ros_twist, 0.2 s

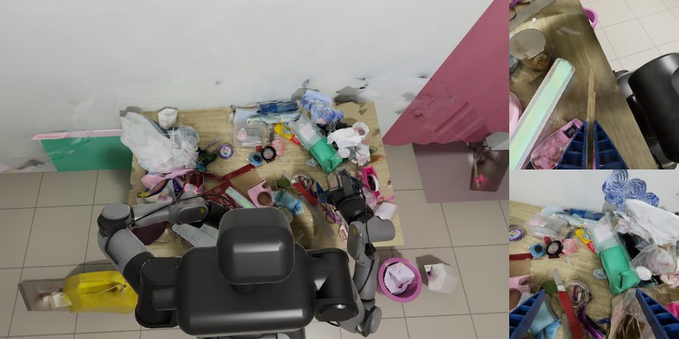R 347 -321 270, 80 19 -56, 27 -96 5, 101. L 211 3 88, -21 -66 -72, -95 31 -1, 6. Camera -19 -33 1363, 36 -1 -93, -5 -100 -1

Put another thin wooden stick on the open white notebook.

right_twist: {linear: {x: 0.000, y: 0.000, z: 0.000}, angular: {x: 0.00, y: 0.00, z: 0.00}}
right_gripper: {position: 0.101}
left_twist: {linear: {x: 0.009, y: 0.094, z: -0.002}, angular: {x: -0.01, y: 0.01, z: -0.11}}
left_gripper: {position: 0.000}
